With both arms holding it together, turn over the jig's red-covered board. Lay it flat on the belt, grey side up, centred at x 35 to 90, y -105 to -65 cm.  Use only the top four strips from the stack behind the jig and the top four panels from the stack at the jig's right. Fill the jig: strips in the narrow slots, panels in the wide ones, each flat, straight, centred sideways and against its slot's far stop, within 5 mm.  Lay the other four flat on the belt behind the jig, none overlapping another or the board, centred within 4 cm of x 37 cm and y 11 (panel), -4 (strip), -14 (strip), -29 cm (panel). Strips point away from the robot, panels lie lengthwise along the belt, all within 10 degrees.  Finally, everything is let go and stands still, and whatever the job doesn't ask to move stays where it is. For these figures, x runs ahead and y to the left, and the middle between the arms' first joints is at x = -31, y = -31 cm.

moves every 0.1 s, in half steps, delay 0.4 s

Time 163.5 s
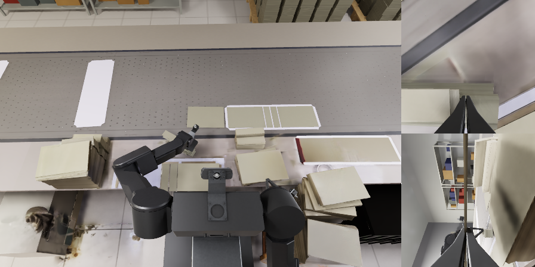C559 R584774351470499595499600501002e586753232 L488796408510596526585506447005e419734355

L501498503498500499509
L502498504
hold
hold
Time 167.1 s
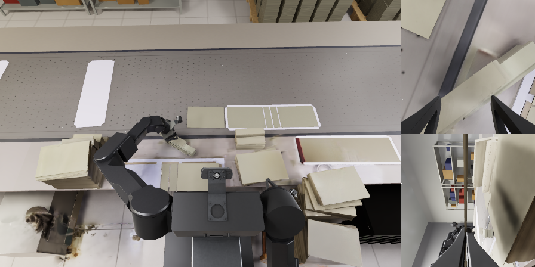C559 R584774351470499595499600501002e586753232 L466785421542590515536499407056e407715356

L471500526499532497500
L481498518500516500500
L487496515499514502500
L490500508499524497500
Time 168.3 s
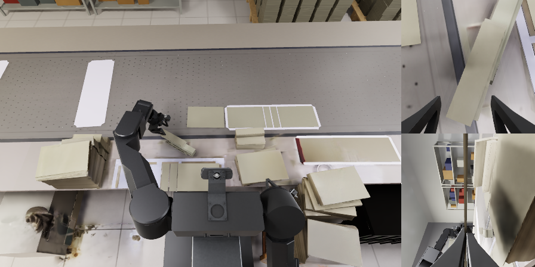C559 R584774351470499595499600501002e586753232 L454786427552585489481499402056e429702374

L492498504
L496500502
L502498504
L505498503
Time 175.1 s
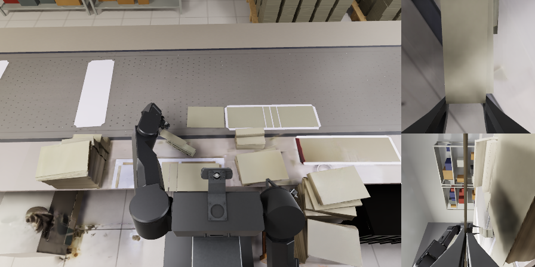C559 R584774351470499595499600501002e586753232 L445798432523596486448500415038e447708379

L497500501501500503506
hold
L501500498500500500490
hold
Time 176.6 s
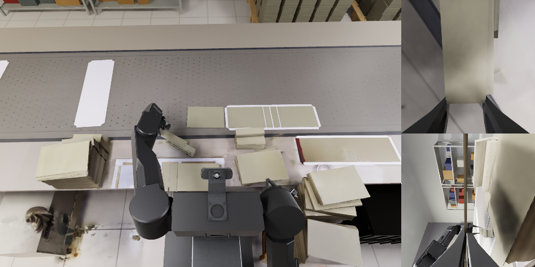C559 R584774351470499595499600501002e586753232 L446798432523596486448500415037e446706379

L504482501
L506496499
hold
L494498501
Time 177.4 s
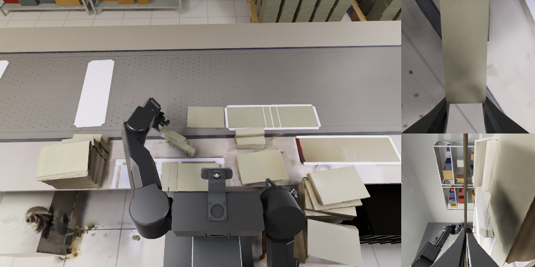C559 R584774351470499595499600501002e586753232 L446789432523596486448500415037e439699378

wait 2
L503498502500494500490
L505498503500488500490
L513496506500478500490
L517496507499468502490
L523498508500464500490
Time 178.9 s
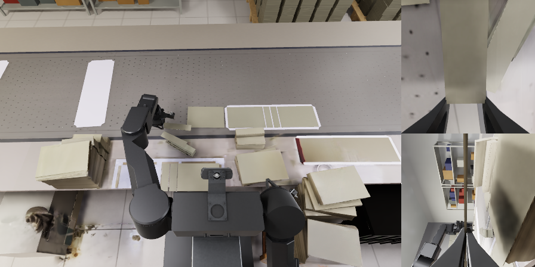C559 R584774351470499595499600501002e586753232 L451786435523597497492499400037e434701376

L521508497498464499490
L529504500500466500490
L528502497501468498490
L526502498500468500490
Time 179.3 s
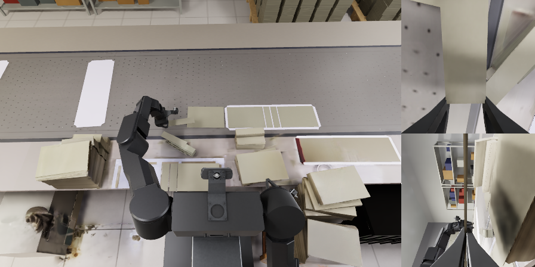C559 R584774351470499595499600501002e586753232 L454785437523597503522498402037e427710371

L526504498500468500490
L529508500500466500490
L530512498498466499490
L533516498498468499490
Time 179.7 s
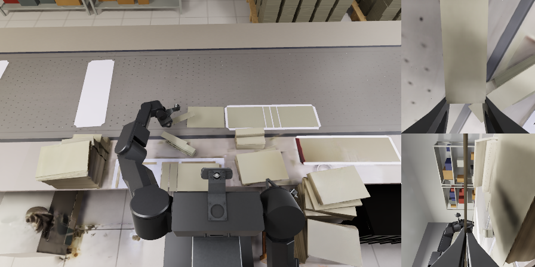C559 R584774351470499595499600501002e586753232 L458785438520598509548498413037e423720366

L537518498498468499490
L548518501501468498490
L553520500501470498490
L549520499498470499490e530520506
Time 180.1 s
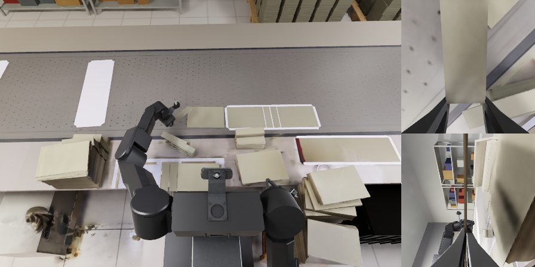C559 R584774351470499595499600501002e586753232 L459786439515598513571499430037e422725362

L545520501497468501490e533516508
L543520500498470503490
L549518502499470502490
L552522499498470499490
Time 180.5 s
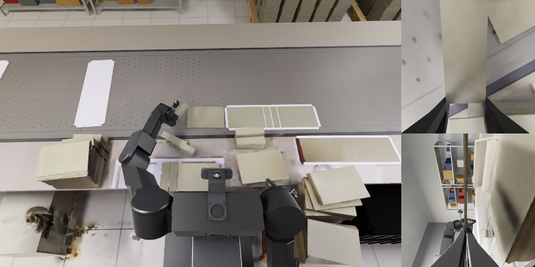C559 R584774351470499595499600501002e586753232 L462789441511598517588499453037e425730361

L544524498497468501490
L536532497497470501490
L532540495497474501490
L524558490497484501490
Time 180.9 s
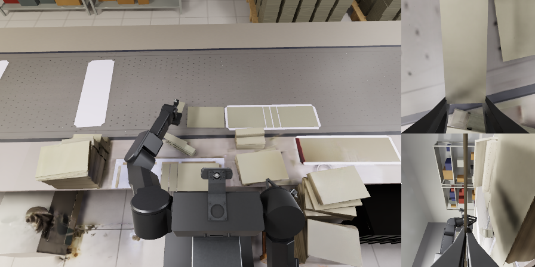C559 R584774351470499595499600501002e586753232 L465790442505598518597500475037e430732363

L519570486497494501490
L511566483e523510501
L508554484494500501490e519506503
L509532489495504504490
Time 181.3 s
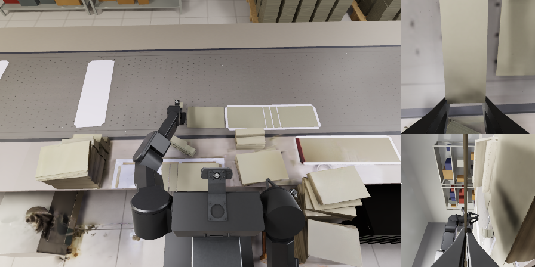C559 R584774351470499595499600501002e586753232 L470793444501598519600500498037e438735364

L512520493
L518512495499504502517
L521506497499504502517
L519506496501504503513
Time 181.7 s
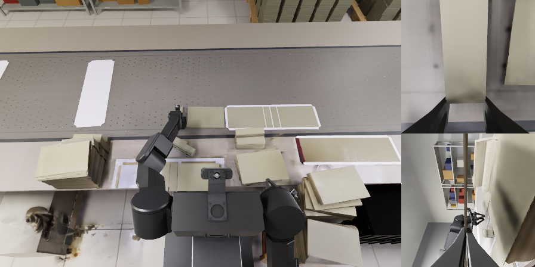C559 R584774351470499595499600501002e586753232 L470804442501598518600499502037e441737364

L518506498
L519504496
L517504497
L508502498
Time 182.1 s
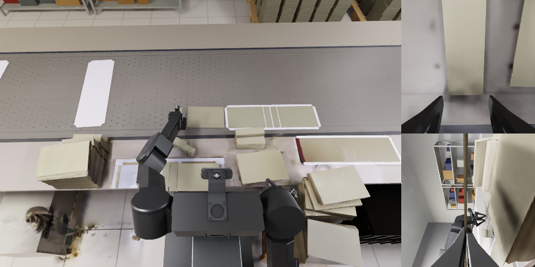C559 R584774351470499595499600501002e586753232 L470805442500598517600499502051e442737364

hold
hold
L498496499
L498492499
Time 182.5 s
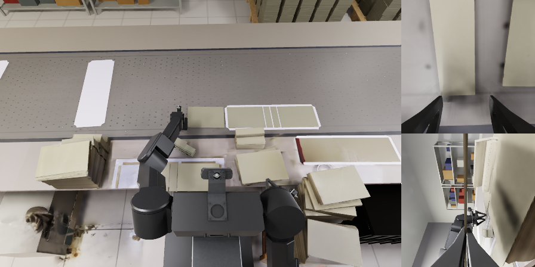C559 R584774351470499595499600501002e586753232 L472805442500598518600500500052e443737364

L499468502
L496446502
L493434510510500499500
L481430514516500501500
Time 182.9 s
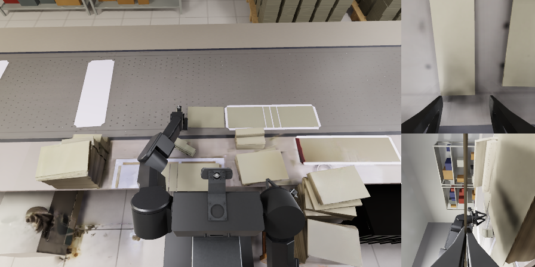C559 R584774351470499595499600501002e586753232 L472805442500598518600500500052e443737364

L481442511526500501500
L486456510536500500500
L493472500537500498500
L492480494536500497500
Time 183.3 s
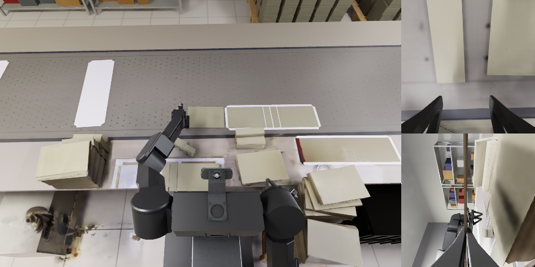C559 R584774351470499595499600501002e586753232 L475797441500598519600500500052e441737364

L487474498531500497500
L483472503527498499500
L481480504517498500500
L484492499506498499500
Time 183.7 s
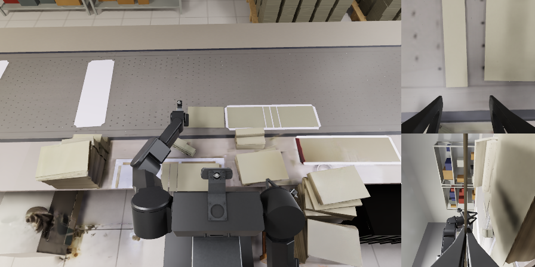C559 R584774351470499595499600501002e586753232 L474790444499592539600501500052e435740360

L481496499
L478496500
L480496501
L479498503
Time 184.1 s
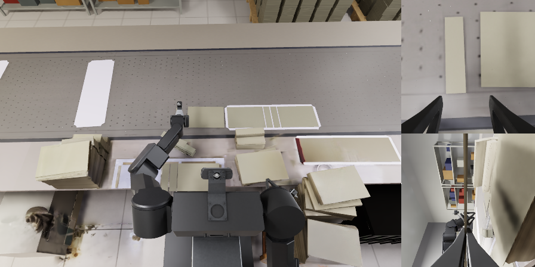C559 R584774351470499595499600501002e586753232 L475786444500583555600500499052e432744355

L483500500
L491502499
L497502498
hold
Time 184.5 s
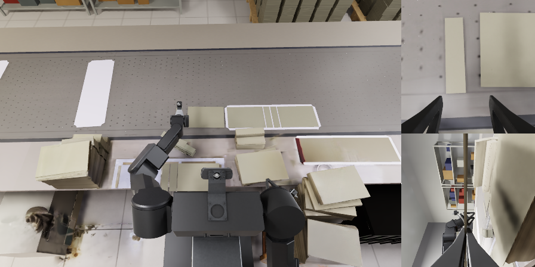C559 R584774351470499595499600501002e586753232 L474785444500583556600500499052e432744354

hold
hold
R493496510 L493494493502498497500
R488492518 L484488484504496493500
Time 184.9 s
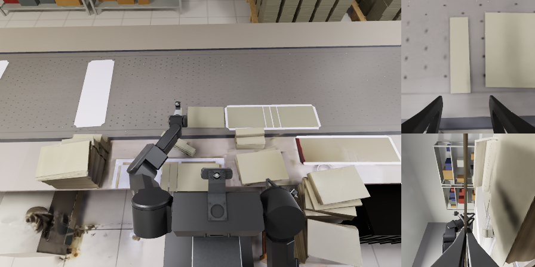C559 R584774351470499595499600501002e586753232 L473786444500583555600500500052e431744354

R470482538 L470478466505490489500
R457470558 L462472453507486483500
R458466551506498502499 L475474462506492484500
R457468546506498502499 L476472460507492486500
R452476547 L476466457508490481500
R442470557505500503499 L466462446509488480500
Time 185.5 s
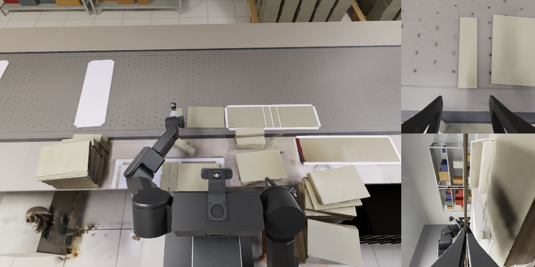C559 R583774354471503596500600497002e586754234 L468783440500581558600495506052e426746349

R458468541508500503499 L474476463505492489500
R454476529506500502499 L479472467506494487500
R445488528 L476466460509490482500
R428480536504498505499 L459464446509486482500
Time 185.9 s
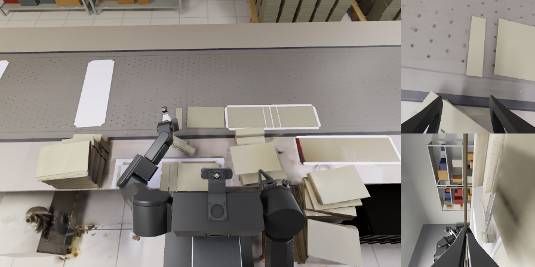C559 R575771363471503596501600497002e584759240 L461778431504579562598484514052e419749340

R449476529507498504499 L472482459505492489500
R448482520505500503499 L479474467506492487500
R434494516 L478466461508490481500
R413490519504498505499e472516524 L462462448511486481500
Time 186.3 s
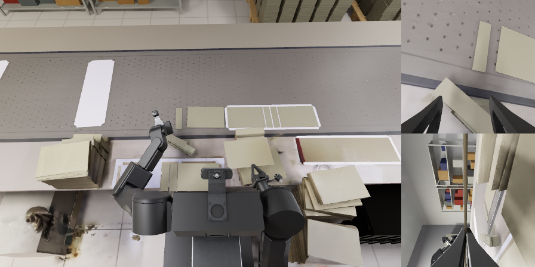C559 R566769369471503596501600497002e579764245 L454772423507575566594473521052e414752330

R441486516504498505499e500512522 L474478463505492489500
R442494514 L493480467506494487500
R437498515 L503474466507490483500e517526463
R417498519 L503476452507488478500e523532451
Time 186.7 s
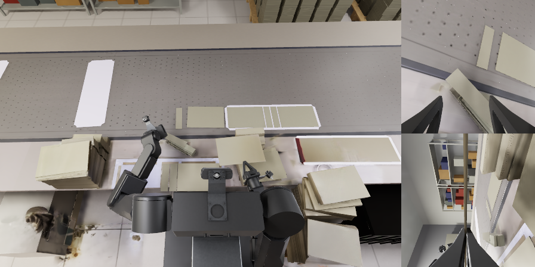C559 R558769372472502596501600498002e574766248 L449768417509572569590464526052e411754321

R439498515e498514528 L515486471507494483500
R439506515e510514531 L533488472503496481500
R431512514 L544488470506492477500
R417512516 L560486461508492474500
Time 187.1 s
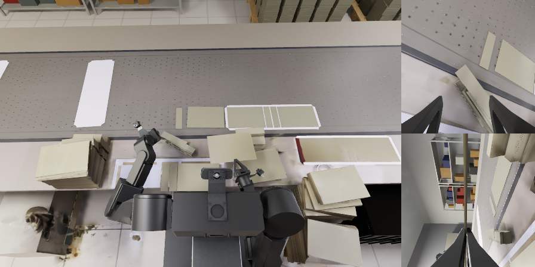C559 R545766375472500596501600500002e571769252 L442763408509568573583454533052e409756311

R439510515e495514533 L549496470502496479500
R438508514e500514539 L546492475503496481500
R428508514499498497499 L547488474507490478500
R415512515 L567490461506490473500
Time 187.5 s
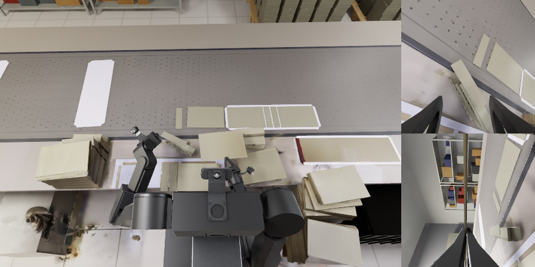C559 R533766377472499596501600501002e570771257 L446761401511564576574444536052e414760306

R436512513e495514540 L553496471503496481500
R438508514e506514548 L551488474505496482500
R436508513501494498499 L559488465507490476500
R435514511 L570490460506492473500e601540464
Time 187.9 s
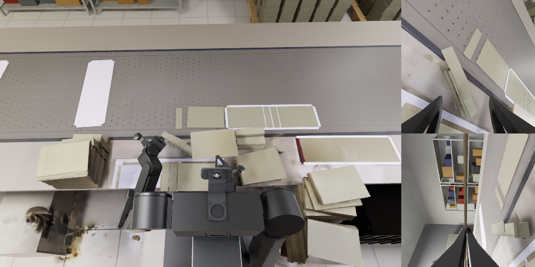C559 R522766379473499596501600501002e567773262 L453760395515561578564434539052e422766302

R447514508e496510538 L572492457505492472500
R458504508e510510543 L568488459506488470500
R466502508 L563488460506490473500
R485512504 L565490457505492472500
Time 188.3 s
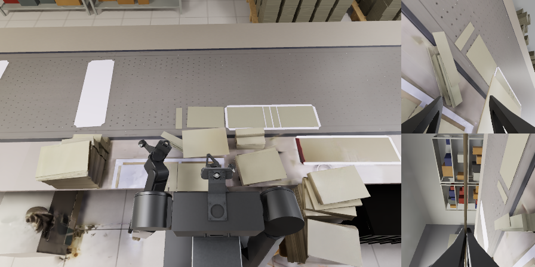C559 R512766381473499596500600501002e565775269 L461758389517556581552425541052e433772297

R490516501 L563488460505492475500
R493512500e533506530 L565486464505494475500
R493510500e539506536 L550490476503498481500
R492508502501494496499 L541492482503498485500
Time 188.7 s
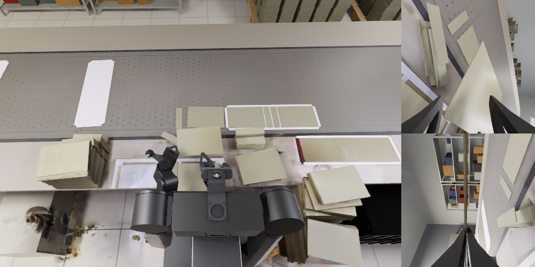C559 R506765382473498596499600502002e564776274 L472757381519550584536417542052e452777288

R496508502 L537492484503496485500
R497508501 L544492481502498482500e535494473
R497504501e518502519 L531494490501500488500e504498491
Re523502523 L520492492503502495500
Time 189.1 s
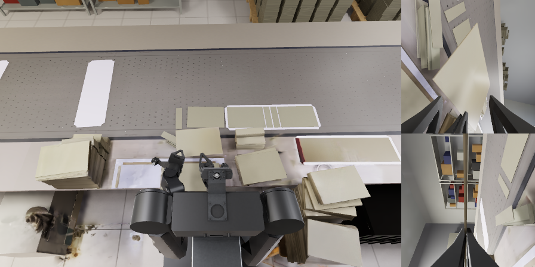C559 R505766382472499596500600501002e568777277 L479755375520546587523412541052e466777279

R497496501 L516492494503502495500
R506502502e517500511 L517498492500502493500e493500496
R504502498 L519496493500500493500e497500498
L517492497
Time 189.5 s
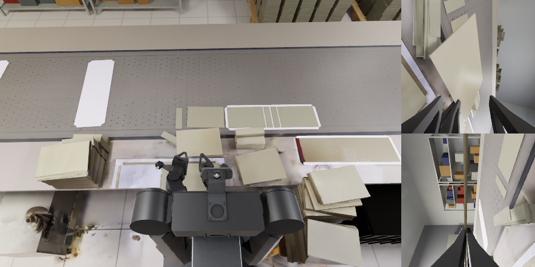C559 R505768382474501596499600499002e568777278 L484755373521544587515410542052e471776274

L516494494502500497500
R501496503e517500518 L519496493502500494500
Re518500519 L524498490500500493500e507496486
L522494496501500491500e505498496
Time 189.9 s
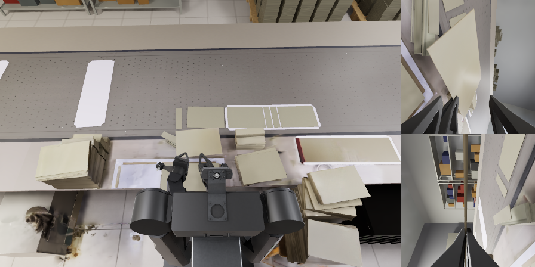C559 R504768382472500596500600500002e571777281 L485754372521542588513409540052e470776273

L518492498502504497500
L508496498
L508498498
L508498498
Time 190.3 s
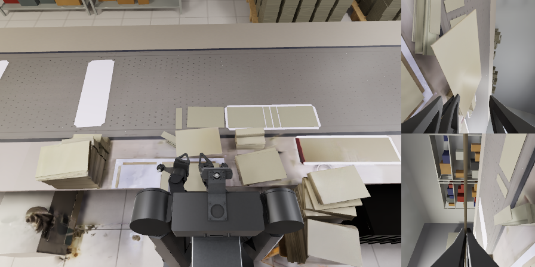C559 R504767383472500596500600500002e573777283 L486755371519542589511409541052e471775271

L508500498
L507498500
hold
hold
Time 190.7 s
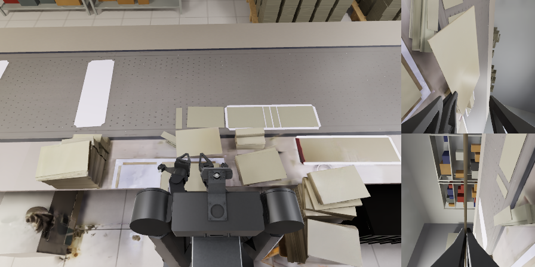C559 R504767383472500596500600500002e573777283 L487754370521541589510409540052e471775271

hold
hold
L502506504508500496500
L504512505516502494500
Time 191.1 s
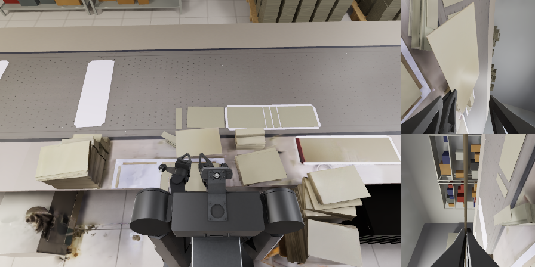C559 R504767383472500596500600500002e573777283 L488754370522541589510409540052e471775270

L496548502514498493496e485472411
L500558507521498490500e466470417
L497568508525500495500
L496576507525500495500
L499580509515500496500e450492485
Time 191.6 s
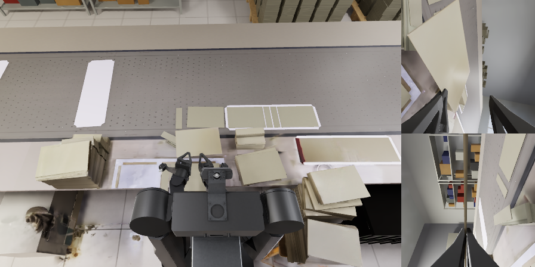C559 R504767383472500596500600500002e573777283 L489751371525528593508404527052e470773263

L499582509507500497500e443500505
L503562507503506502500
L505546511
L502520523
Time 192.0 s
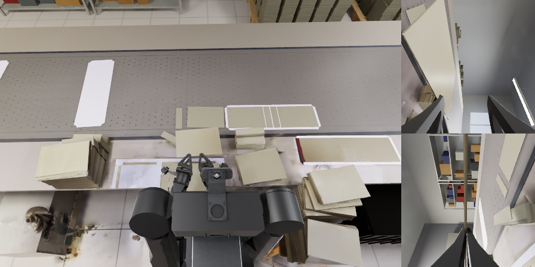C559 R504767383472500596500600500002e573777283 L490757373525502597500400502048e465769252

L499504531e483514537
L498498532e477514538
L500502524
L498504521
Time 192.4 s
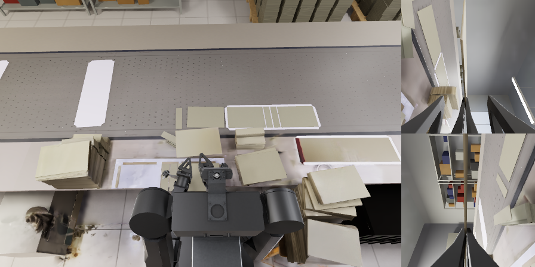C559 R504767382472500596500600500002e573777283 L490767374526501597501400500048e457769253

L501504520
L500502522
L498502518e487506523
L497502515e482504519
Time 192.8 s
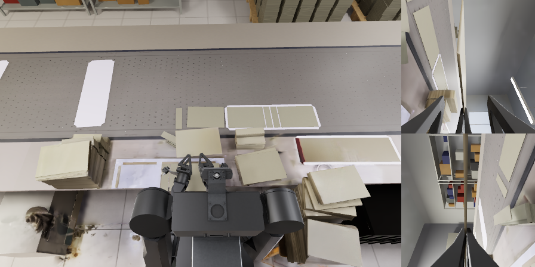C559 R504767382472500596500600500002e573777283 L489766378526500597501400499048e455771257

L501504510
L501502510500500500460
L502502508499500497460
L501502506499500497466
